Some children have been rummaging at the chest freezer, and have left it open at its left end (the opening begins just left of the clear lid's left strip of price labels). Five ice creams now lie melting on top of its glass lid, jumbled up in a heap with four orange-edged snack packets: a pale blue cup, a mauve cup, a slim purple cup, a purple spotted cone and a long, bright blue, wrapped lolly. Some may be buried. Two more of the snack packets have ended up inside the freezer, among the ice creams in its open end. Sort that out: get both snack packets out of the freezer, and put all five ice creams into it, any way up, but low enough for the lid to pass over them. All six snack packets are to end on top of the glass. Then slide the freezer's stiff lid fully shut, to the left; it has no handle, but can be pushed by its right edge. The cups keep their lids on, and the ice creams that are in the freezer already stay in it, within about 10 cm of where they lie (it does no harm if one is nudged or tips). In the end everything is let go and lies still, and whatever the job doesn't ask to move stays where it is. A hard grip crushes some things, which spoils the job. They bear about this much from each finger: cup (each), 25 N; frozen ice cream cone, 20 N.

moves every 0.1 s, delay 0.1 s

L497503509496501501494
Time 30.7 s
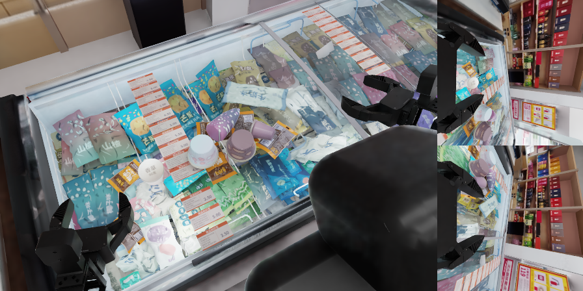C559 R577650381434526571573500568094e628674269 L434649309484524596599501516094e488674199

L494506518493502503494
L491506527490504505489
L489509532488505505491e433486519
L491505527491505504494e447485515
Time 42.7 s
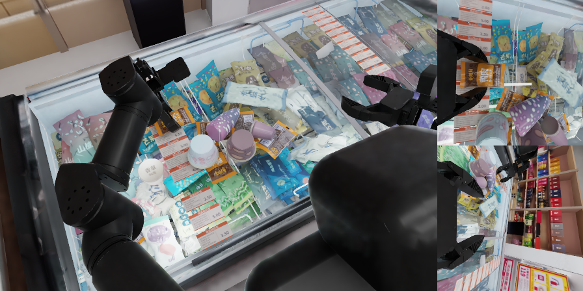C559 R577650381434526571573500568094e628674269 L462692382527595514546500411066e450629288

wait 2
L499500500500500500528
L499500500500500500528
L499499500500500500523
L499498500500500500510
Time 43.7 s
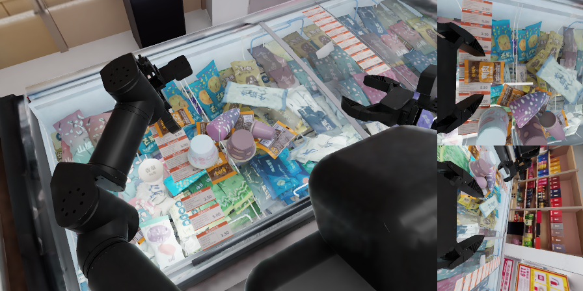C559 R577650381434526571573500568094e628674269 L464685378525596512543500410094e447627286

L522467471500506505500
L525471468500506505500
L524480467499506505500
L521486472499505504500
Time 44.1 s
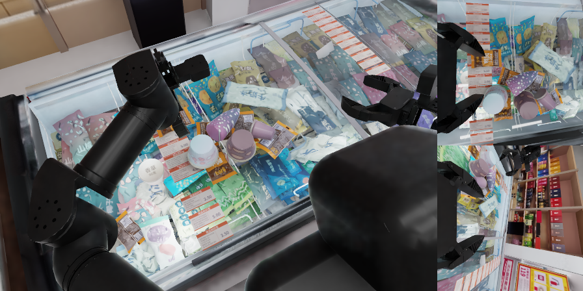C559 R577650381434526571573500568094e628674269 L473674365519598510536502407094e441623281

L518491476499504503500e491485494
L510495486500503502500e493485496
L507495489500502502500
L508497487500501502500
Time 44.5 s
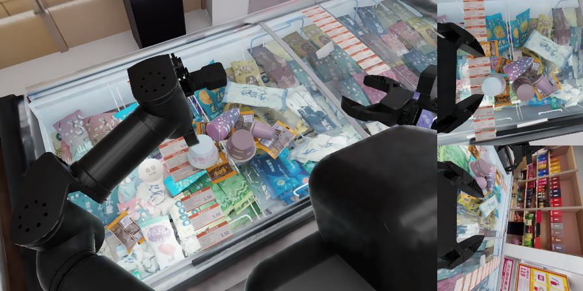C559 R577650381434526571573500568094e628674269 L478672358516598508533502406094e438619279

L510497487500502502500
L507497489
L505497491499501501500e497490498
L504498493e497489499
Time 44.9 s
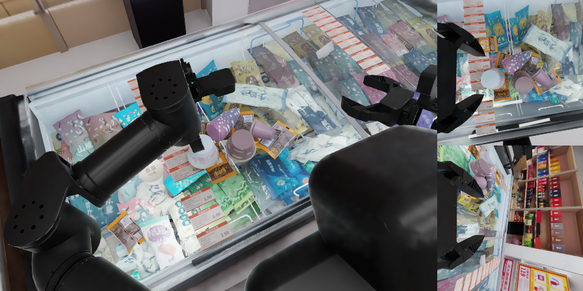C559 R577650381434526571573500568094e628674269 L482671354514599507531502405094e437617278

L503497495
L503498495500501501500
L503499494
L503499494
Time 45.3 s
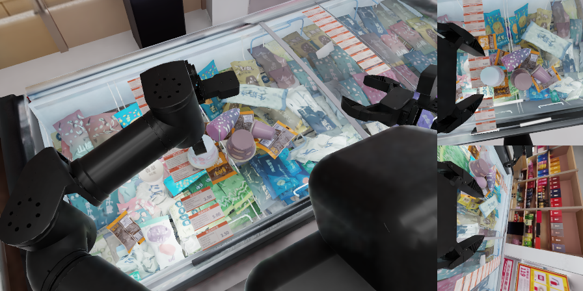C559 R577650381434526571573500568094e628674269 L483670352513599507530503405094e437615278

L502499496
L501499498e499493499
Le499493499
hold
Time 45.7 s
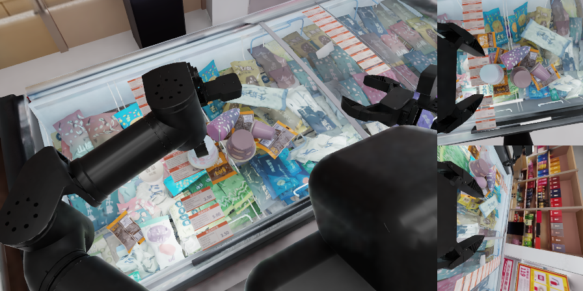C559 R577650381434526571573500568094e628674269 L483670351513599507530503405094e437614278

hold
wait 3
L502513502499501500500
L503525504498501499500
L503521502
